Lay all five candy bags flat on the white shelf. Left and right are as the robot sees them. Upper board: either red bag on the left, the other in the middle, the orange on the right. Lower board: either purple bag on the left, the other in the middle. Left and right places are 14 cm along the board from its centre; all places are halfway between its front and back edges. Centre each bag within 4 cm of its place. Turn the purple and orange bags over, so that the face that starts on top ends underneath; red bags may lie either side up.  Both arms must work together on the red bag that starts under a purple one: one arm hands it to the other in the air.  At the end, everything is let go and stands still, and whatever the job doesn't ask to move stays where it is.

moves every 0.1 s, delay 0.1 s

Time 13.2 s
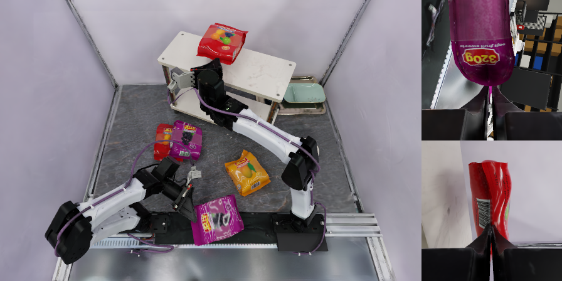C560 R498637407490502600506400502001 L481711291582535455525407474002

R502502499499501496499
R501502500
R500502500
R500503500
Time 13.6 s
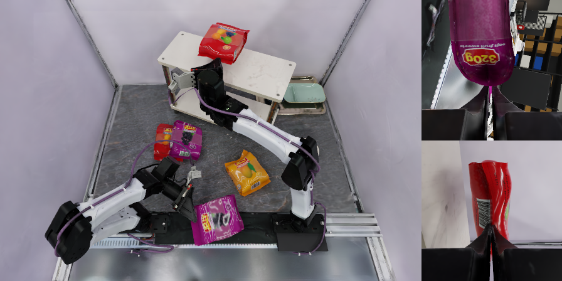C560 R499637407492502600503400502001 L481711291582535455525407474002

R500503500
R500503500
R500503500
R500503500
R500502500
hold
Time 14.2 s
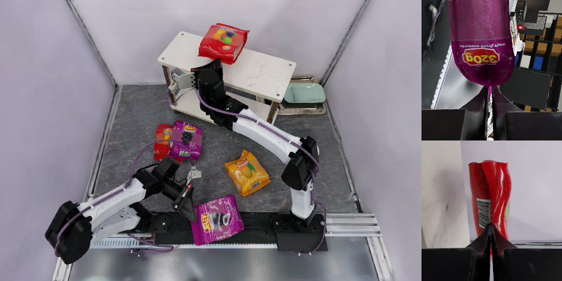C560 R499638407492502600502400502001 L481711291582535455525407474002

hold
hold
hold
hold
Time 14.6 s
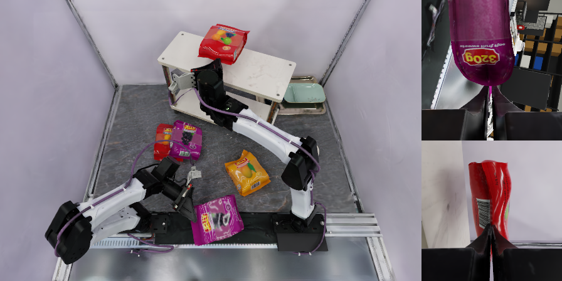C560 R499638407492503600501400503001 L481711291582535455525407474002

L502491499499499496500
L504482497499499493500
L506465494501498486500
L508451490503498479500
L506434483506499470500
L503423478508499465500
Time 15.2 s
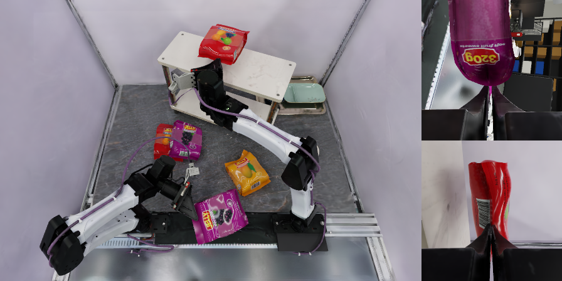C560 R499638407492503600501400503001 L483702291588527461515406468002

R502508498498502502499 L497414479510497459500
R503517495495503503499 L494408482512494454500
R502523495495503504499 L490407493514487449500
R502524494496502503499 L487406502514480445500
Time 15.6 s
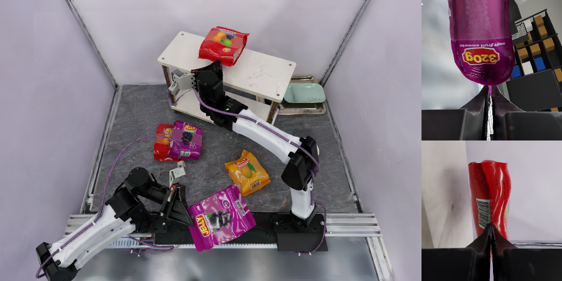C560 R499641407492505600503400505001 L481679282592497461478413456002

R502523494497502501499 L483404519516469440500
R502520494499501500499 L478401532516461436500
R503512494 L472406546517452438500
R502511495 L466412556516445439500
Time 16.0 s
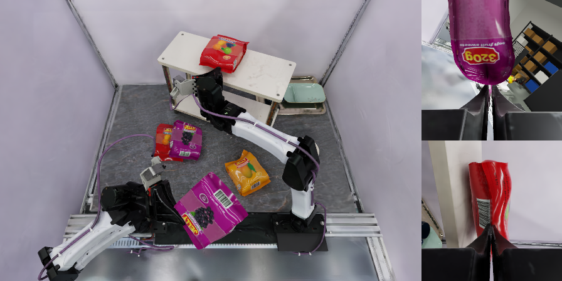C560 R500647407493507600504400507001 L477658282587462469452442434002

R500511496497501498499 L459423563516439445500
R499510496497501498499 L453432564517436449500
R499510496497501498539 L449446565519432457500
R500510497497501498539 L447456565519430464500
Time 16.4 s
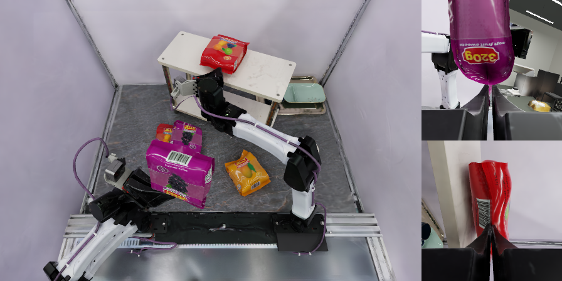C560 R500647406493506600505400506004 L470641296574432497476479405002

R500511490498502498532 L445469565518427473500
R499509482498502499500 L445478566517426480500
R495510471 L444489569514424489500
R491508464500501501500 L443497571511423496500
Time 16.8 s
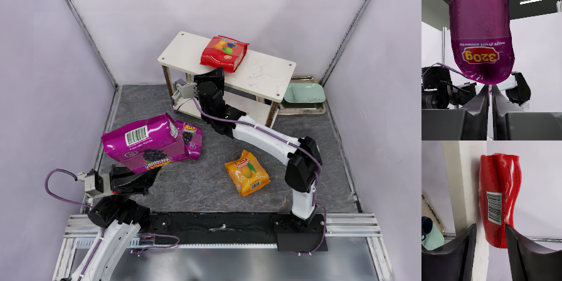C560 R501650404496508600503400508039 L460633311556419519538504407002

R492511459 L441507575505423502500
R493513458499501501500 L440517580500423506500
R509513452498499501500 L436529586492424511500
R523510447496498501500 L432538590487424514500
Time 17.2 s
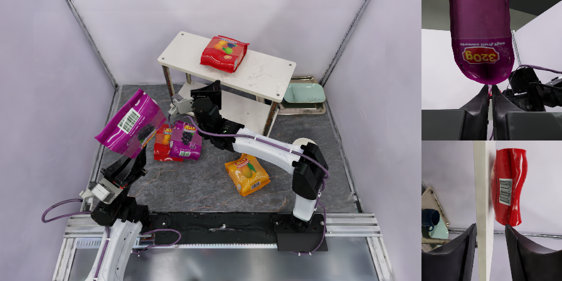C560 R499655391495509599502400509039 L448633326543419539585522453002

R544513445494497500500 L430549587482426516499
R555513447493496500500 L431554580479429518499
R562524451492496497500 L438561570477436520499
R563535454490496494500 L444563560476442522499
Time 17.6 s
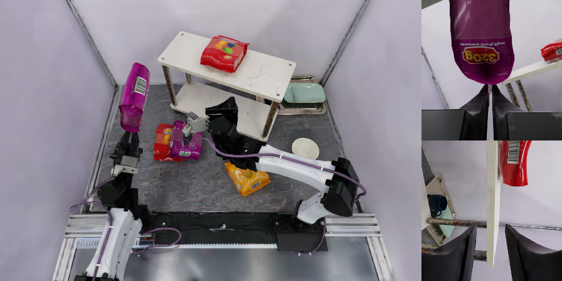C560 R513656374492513599503401513039 L435645352525435572591541505002

R559545455488495492500 L459562549478452523499
R557551456487495490500 L469558539480459524499
R554558454487495490500 L486551529484469524499
R553563453487497490500 L496540521489475525499
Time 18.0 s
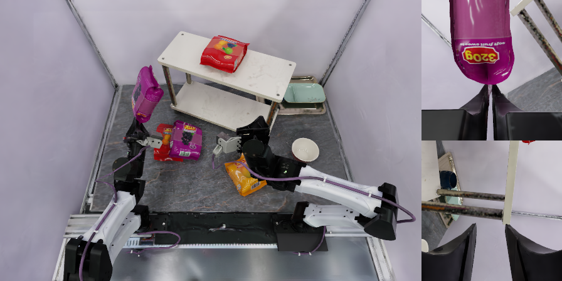C560 R536665359490519598502402519039 L430671371510469595569570516002

R545569452488498491487 L512529516493482524499
R542571451489500491487 L523521516497486524499
R530570455491500493490 L533515521498487521499
R523566458493501494500 L539508529499486519499
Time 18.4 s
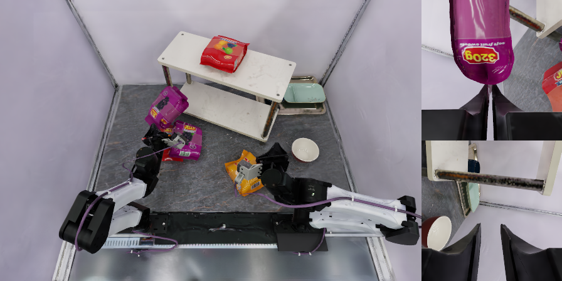C560 R549682343482528594500404528027 L441696380511501599539592495002

R512562464494502496500 L541498537501482516499
R505558467495503497500 L540493542503478513499
R498559468496503498500 L534493546502474510499
R492561467497503499500 L528498548498470509499
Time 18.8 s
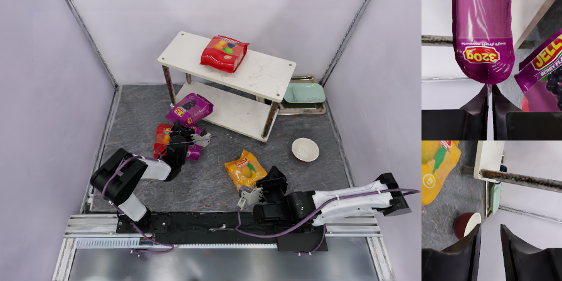C560 R548702330478538590495408538027 L462706393508516598514598483002

R487563468498501499500 L516498546496469506500
R483565470498500499500 L508497542494468504500
R484564475498500498500 L499493537495469501500
R483560479498500498500 L495489535496469499500
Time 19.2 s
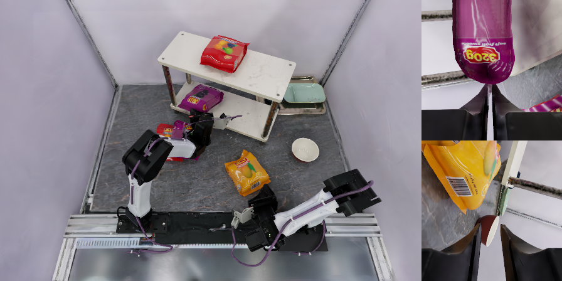C560 R543721320478540589487408538027 L475709411490523597507597477002

R490546487501500495500 L493483529501474496500
R496533493502500492500 L491478524505477494500
R498517496502500494500 L484480510506481494500
R499508497501500495500 L479481502507482495500
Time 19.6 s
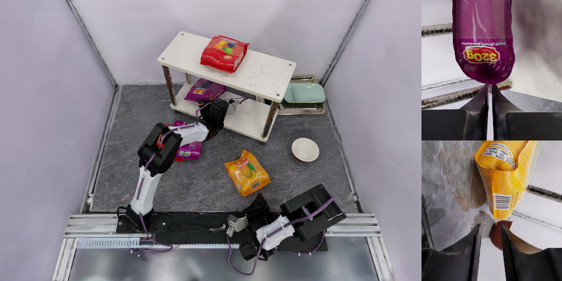C560 R540735317479540589484409537027 L482708423480529594510596472002

R499502498501500496500 L475483496508483496500
R501501498502500495500 L476482495509484497500
R501500499502500494500 L478480496510485496500
R502500499502500494500 L479479497510485496500
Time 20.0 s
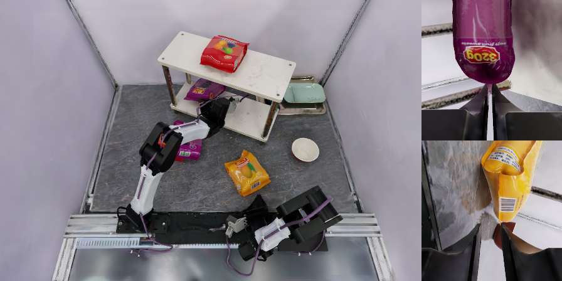C560 R539736316479540589486409538027 L482709424478531593511595471002

R503499500502499494500 L480479497510486496500
R505498501502499494500 L482480497509487497500
R504498501502500496500 L486481497508490498500
R503498502502500497500 L490484497506492499500
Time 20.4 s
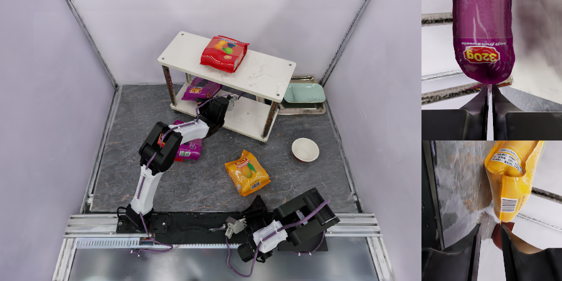C560 R539736316480540589483409537027 L478708424473528592515596475002

R502499501 L493487497504495500500
L496490497502497500500
L498493498
L500495499
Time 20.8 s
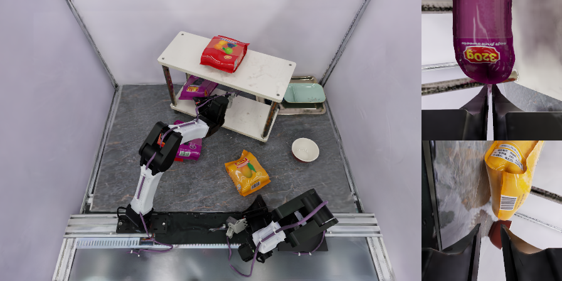C560 R540736316481539590480409536027 L476705423467524591517597481002

L501496499
L501496499
L501496499
L501496499
L501497499
hold
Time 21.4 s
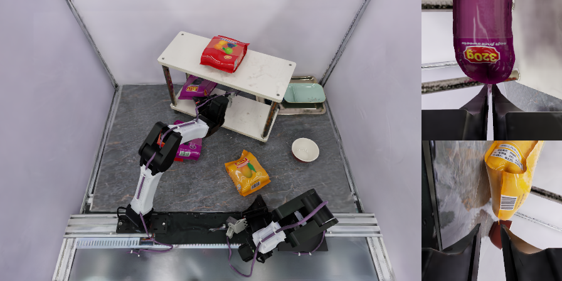C560 R540736316481539590480409536027 L476704423467523591517597482002

L501502500
L502504500
L502505500
L502504500
